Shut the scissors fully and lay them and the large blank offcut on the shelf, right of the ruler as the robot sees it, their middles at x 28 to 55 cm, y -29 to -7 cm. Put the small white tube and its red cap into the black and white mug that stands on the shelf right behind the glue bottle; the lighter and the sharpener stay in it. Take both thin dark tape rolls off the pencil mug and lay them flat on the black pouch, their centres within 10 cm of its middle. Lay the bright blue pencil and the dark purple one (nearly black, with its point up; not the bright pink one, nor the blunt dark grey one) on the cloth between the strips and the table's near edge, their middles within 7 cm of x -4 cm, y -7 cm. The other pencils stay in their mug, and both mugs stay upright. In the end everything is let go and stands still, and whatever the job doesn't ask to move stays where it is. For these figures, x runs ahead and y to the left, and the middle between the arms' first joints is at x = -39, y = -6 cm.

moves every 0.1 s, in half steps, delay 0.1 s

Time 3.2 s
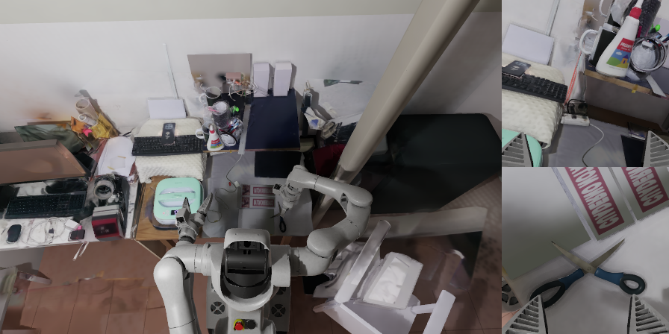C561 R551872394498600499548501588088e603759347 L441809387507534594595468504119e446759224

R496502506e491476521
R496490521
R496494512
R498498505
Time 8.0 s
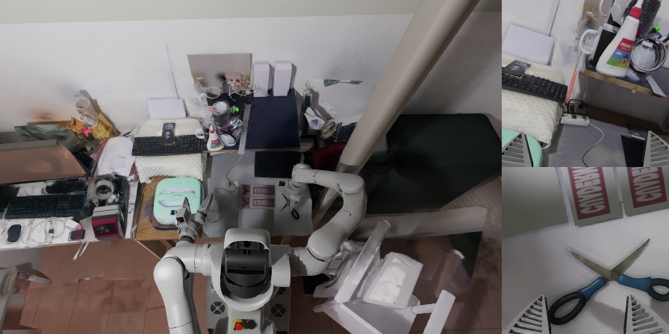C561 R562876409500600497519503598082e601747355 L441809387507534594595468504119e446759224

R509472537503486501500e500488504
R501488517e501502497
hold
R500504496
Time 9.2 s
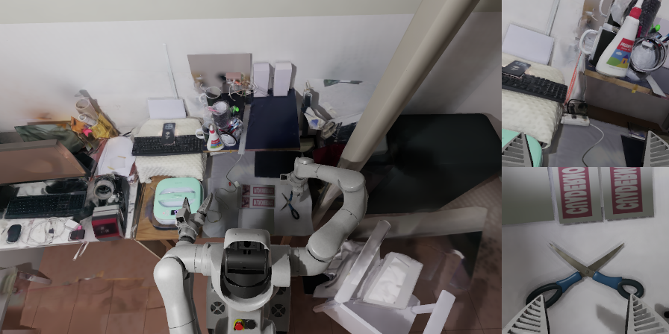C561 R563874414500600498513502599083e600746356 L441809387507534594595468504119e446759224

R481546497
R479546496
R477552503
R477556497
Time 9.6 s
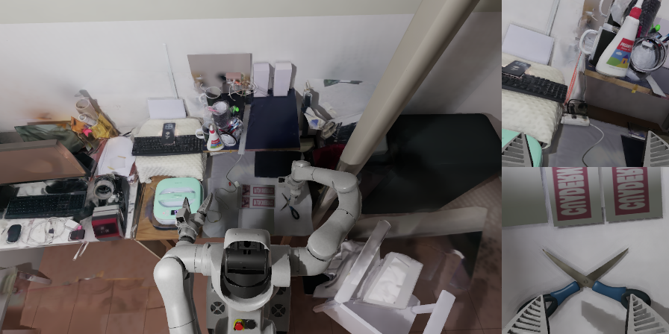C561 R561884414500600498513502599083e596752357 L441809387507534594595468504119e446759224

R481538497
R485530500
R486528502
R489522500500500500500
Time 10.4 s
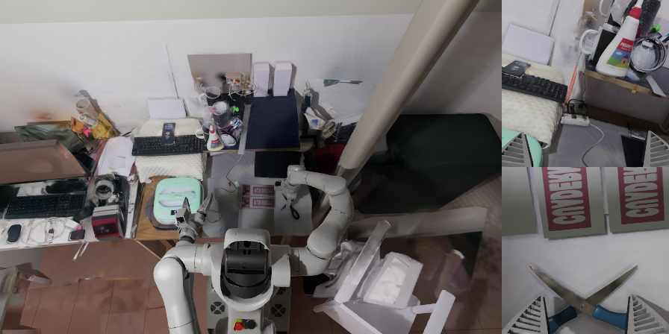C561 R558894414500600498513502599083e591760357 L441809387507534594595468504119e446759224

R500510496
R496508500
R494508500
R494508500
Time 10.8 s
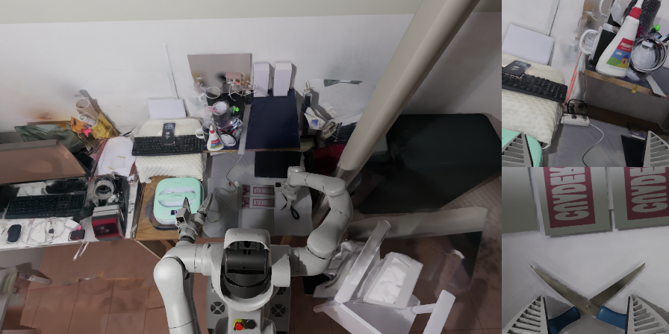C561 R558896414500600498513502599083e590761357 L441809387507534594595468504119e446759224

R494504502501500502488
R494502502501500502488
R494500502501504502482
R496500502501508502489
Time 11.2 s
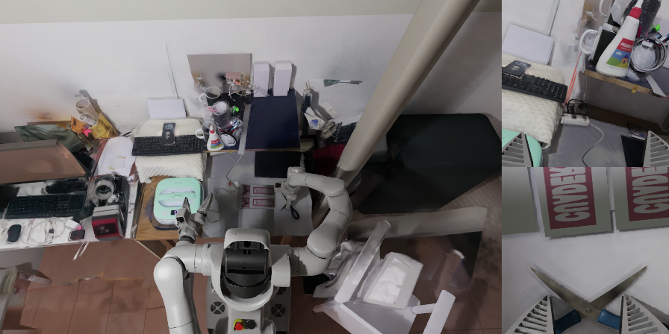C561 R558896414500600498514502599065e590762357 L441809387507534594595468504119e446759224

R499500503500514500482
R501500502500518500489
R498502501502516499489
R500502500502514499495
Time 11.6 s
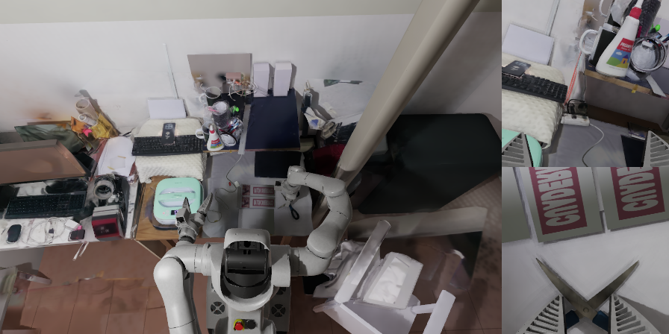C561 R558896414499600498525502597045e589763356 L441809387507534594595468504119e446759224

R499502498500514500491
R499502498500512500494
R500502500500512500491
R498502501500512500494
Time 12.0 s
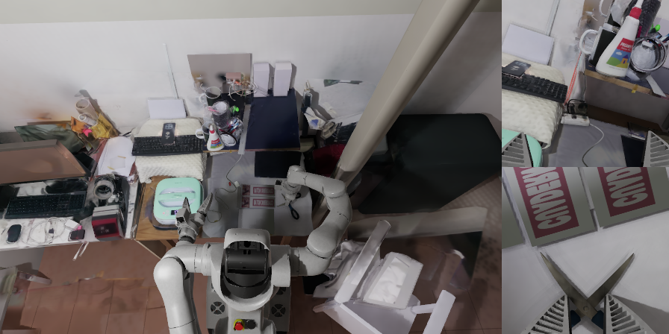C561 R558896414499600498533502594033e589764356 L441809387507534594595468504119e446759224

R500502500500512500491
R497502499500510500494
R498504501500512500484
R498504501500514500488
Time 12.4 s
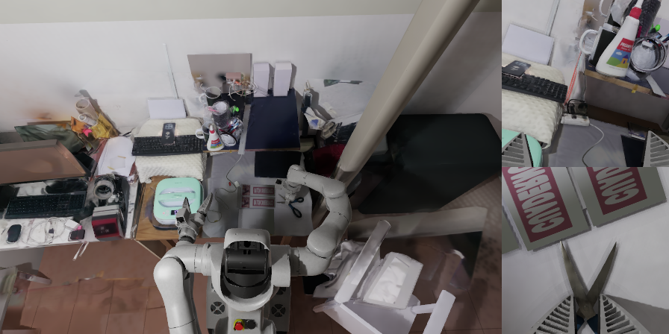C561 R558896414499600498541502591019e588765356 L441809387507534594595468504119e446759224

R498504501500510500481
R497502499500504500486
R497502499500502500488
R497502499500500500488
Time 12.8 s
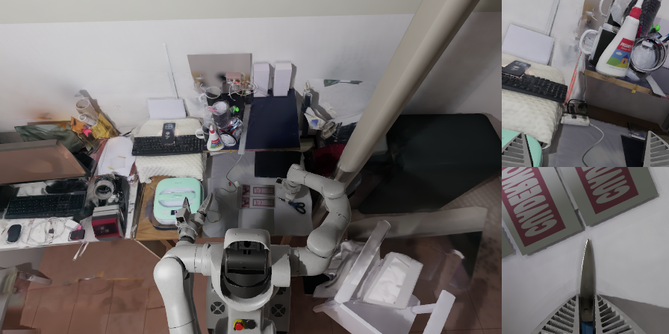C561 R558897414499600498545502589012e587766356 L441809387507534594595468504119e446759224

R497502499500500500488
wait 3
R497496499500500500530
R499490498500500500530
R500490500500500500524
R500500500500500500505
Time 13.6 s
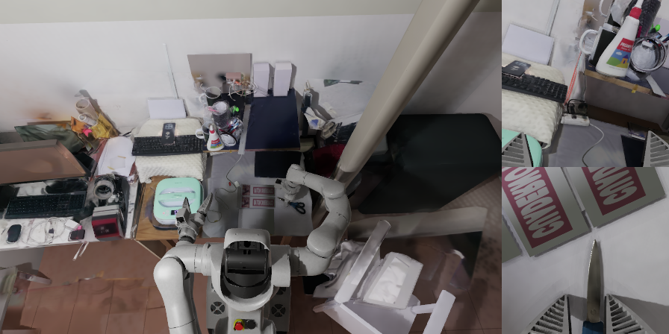C561 R557896412499600497545503589039e587766356 L441809387507534594595468504119e446759224

R500500500
hold
hold
hold
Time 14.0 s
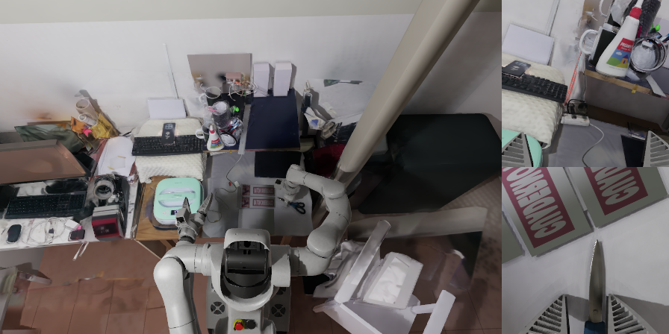C561 R557896412499600497545503589040e588766356 L441809387507534594595468504119e446759224

R502494504
R505490507
R506486510
R506484515502500499500
R505492513
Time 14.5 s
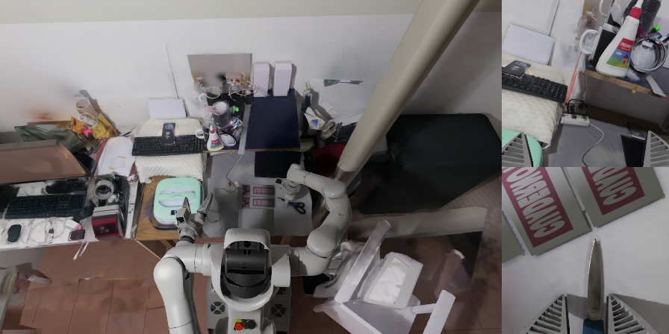C561 R557895413499600497545503589040e588765356 L441809387507534594595468504119e446759224

R505498507
R505502507
R503504507
R504502505506500508500
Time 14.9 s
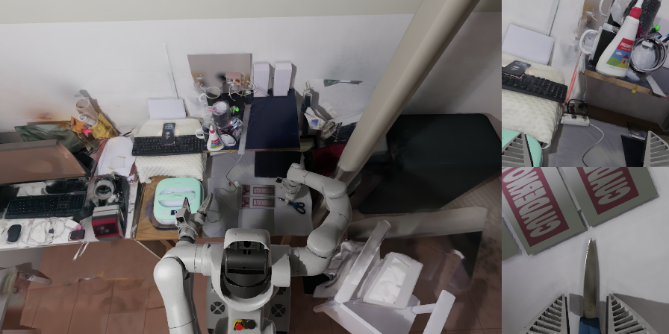C561 R558895414499600498546502589040e590765354 L441809387507534594595468504119e446759224

R506498500511500517500
R513496495516502524500
R516494491516504528500
R520496490517504530500
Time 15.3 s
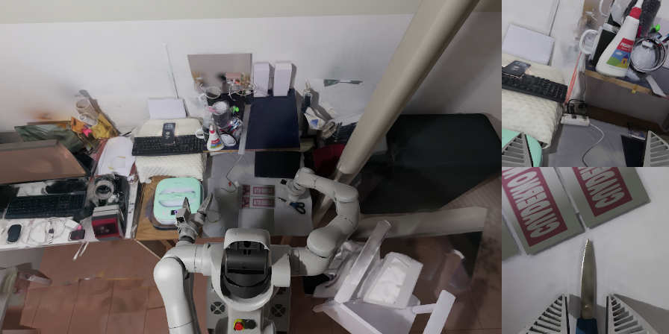C561 R558895414484598507545501589040e600764346 L441809387507534594595468504119e446759224

R521498493517504530500
R520500492517502530500
R518502492517500530500
R518504491513500525500
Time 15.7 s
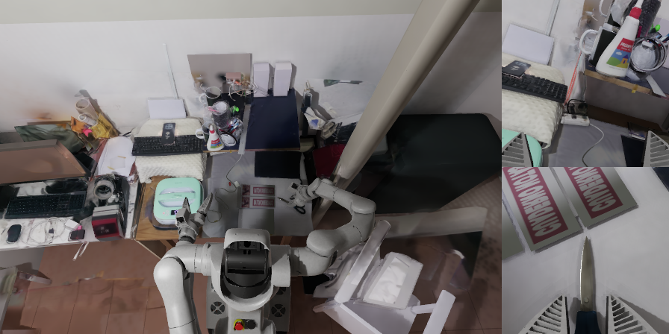C561 R561894413463591519547500588040e611764334 L441809387507534594595468504119e446759224

R518504491510500520500
R510506494506500510500
R505508496
R500502500501500502474
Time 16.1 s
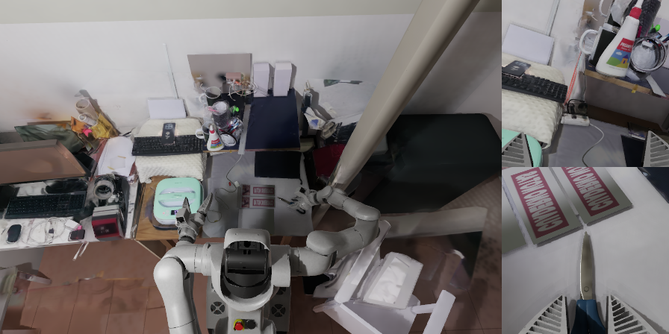C561 R563896411456587523547500588040e613765328 L441809387507534594595468504119e446759224

R497498503501500502474
R496500502500500500487
R496498502500498500488
R498498501500498500488
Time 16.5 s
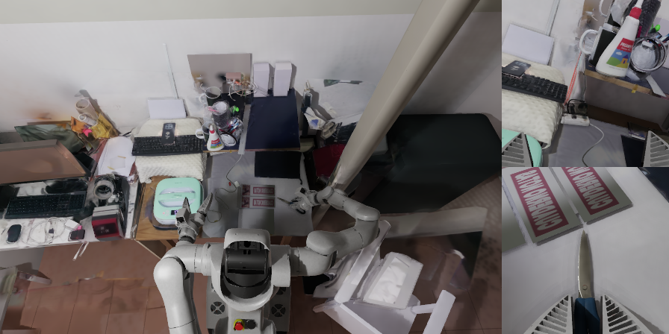C561 R563896412456587524547500588028e613765328 L441809387507534594595468504119e446759224

R498476501
R501452502
R503424503e527468476
R506410504e529464471
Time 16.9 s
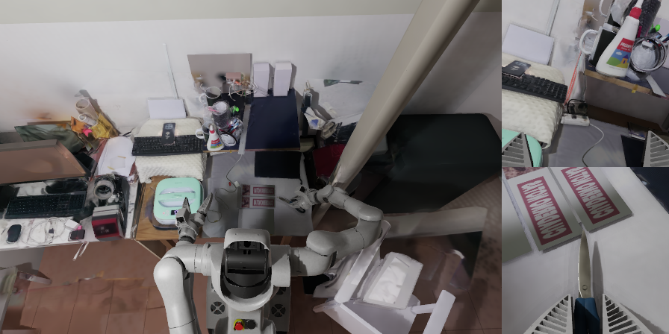C561 R562887413455586524546500589028e616762326 L441809387507534594595468504119e446759224

R507428495
R508446494
R506464504
R504484505
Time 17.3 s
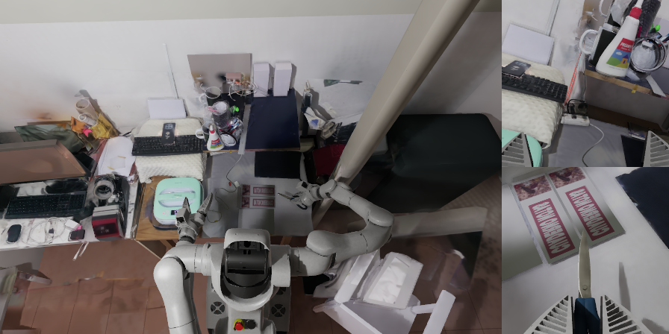C561 R562876411456587523546500589028e619757322 L441809387507534594595468504119e446759224

R503496503
R502496504
R502496504
R502496504
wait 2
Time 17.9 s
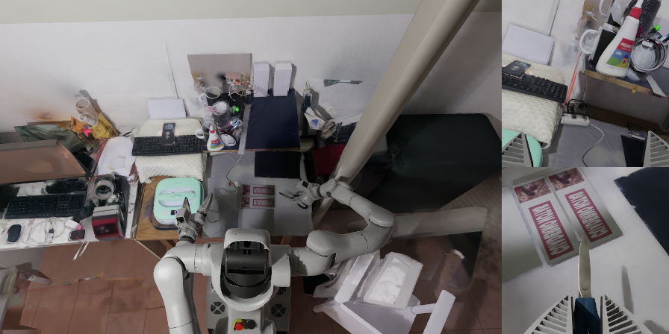C561 R563875412456587523546500589028e620755321 L441809387507534594595468504119e446759224

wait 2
R499470503500510500506
R495438504500518500500
R490406508500526500500
R493392509500532500500
R494386511502532499500
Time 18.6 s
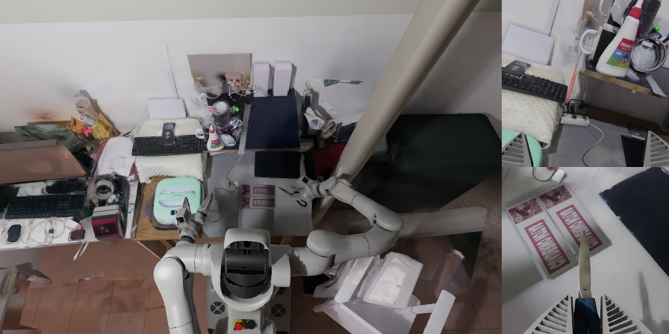C561 R561859413460587530561501579028e623750318 L441809387507534594595468504119e446759224

R495386509502532499500
R494386511501532497500
R494386511501530497500
R493386514501530497500
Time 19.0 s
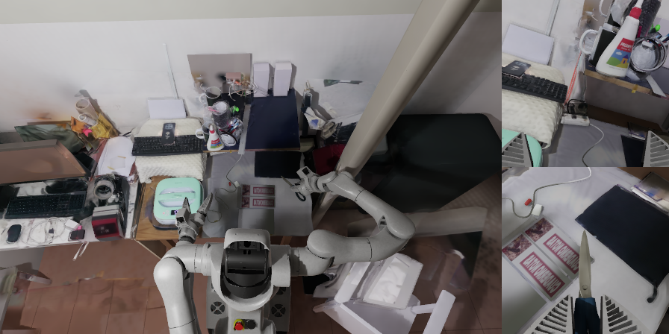C561 R559837415468587538578501563028e625743316 L441809387507534594595468504119e446759224

R493386516502530499500
R494386518502530499500
R493386520502530499500e495488535
R492390538503530497500e488494555
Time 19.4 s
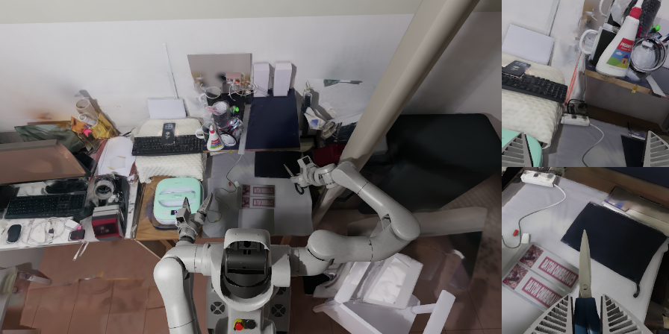C561 R557810420477585547590500544028e625738321 L441809387507534594595468504119e446759224

R491428532495530498500
R491446556497522499500
R491458577504516500500
R491478573500514500500
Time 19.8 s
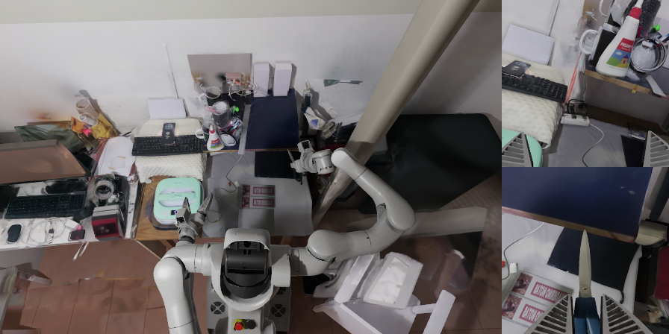C561 R557799429486586548596500528028e621737333 L441809387507534594595468504119e446759224

R493490572500512500500
R493498577500510500500
R494506574500510500500
R496504547500506500500e481484532
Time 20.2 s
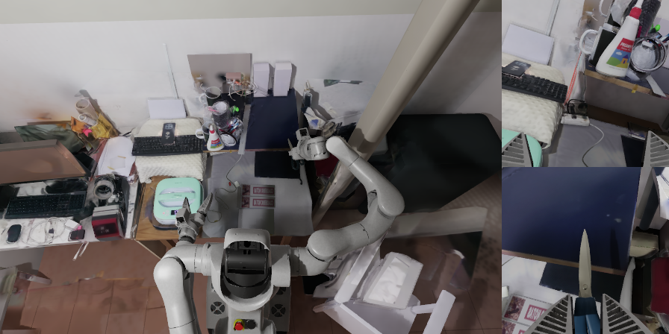C561 R556798444490586549598500520028e615736343 L441809387507534594595468504119e446759224

R496504547500506500500e480478530
R496490569502508499500
R494494580502510499500
R493502546
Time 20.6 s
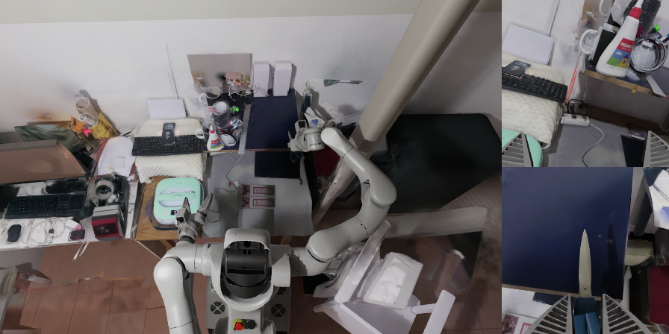C561 R556798456493586550599500515028e609734351 L441809387507534594595468504119e446759224

R494504544500504500500
R497506560500508500500e461482538
R495508571498510501500e448478547
R494492552
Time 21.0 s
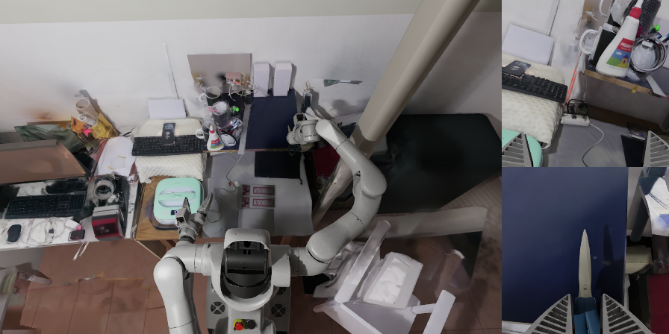C561 R556800466495587549600501510028e602732358 L441809387507534594595468504119e446759224

R495498550502504499500
R498512559499506498500
R497514571499508498500
R493510542
